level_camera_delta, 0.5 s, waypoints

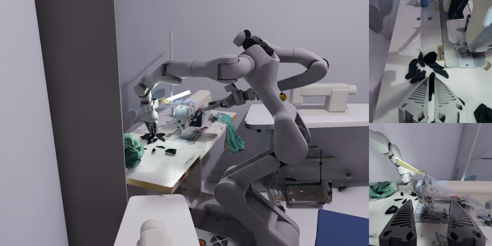R 138 630 2016, -87 37 33, 35 -1 94, 119. L -187 788 1981, 13 94 31, 91 1 -41, 14. Camera 840, 0 34 94, 100 0 0

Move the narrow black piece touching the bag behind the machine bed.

R500500500500500500499 L503509506501496498498
